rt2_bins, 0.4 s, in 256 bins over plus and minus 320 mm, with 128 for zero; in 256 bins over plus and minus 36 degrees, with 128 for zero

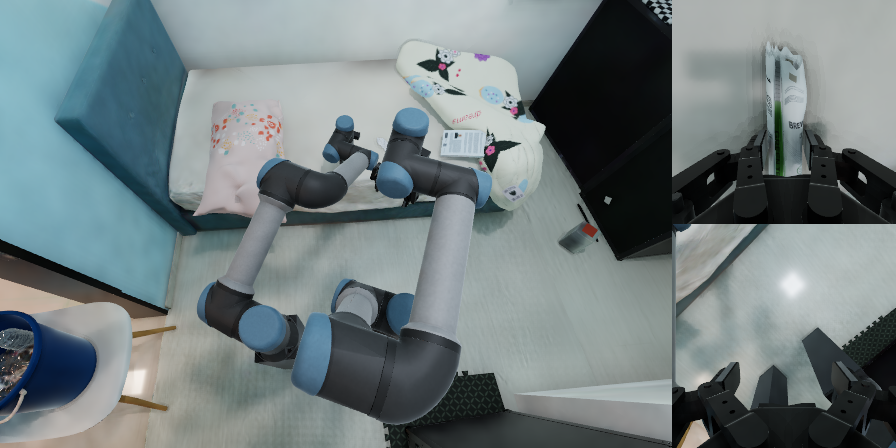R 328 -197 457, -2 1 -100, -67 -74 1, 85. L 813 -115 20, 8 -4 -100, -43 -90 0, 33. Camera -149 -3 1231, 46 -3 -89, -8 -100 -1

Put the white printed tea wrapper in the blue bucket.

0 128 128 128 128 128 128 0 128 128 136 128 128 128 254
